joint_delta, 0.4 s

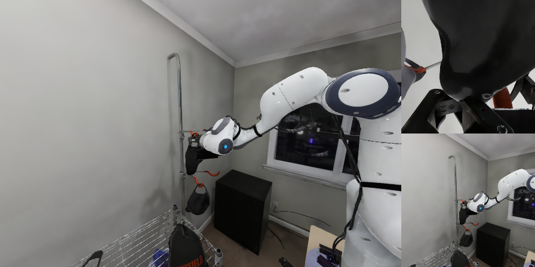R joints 10 5 -4 -116 -131 144 143, 742 15 466, 93 -35 -9, 35 93 6, 65. Camera 139 564 633, 70 -70 -16, -71 -71 0

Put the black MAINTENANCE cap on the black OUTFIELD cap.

R493456495502552568419483
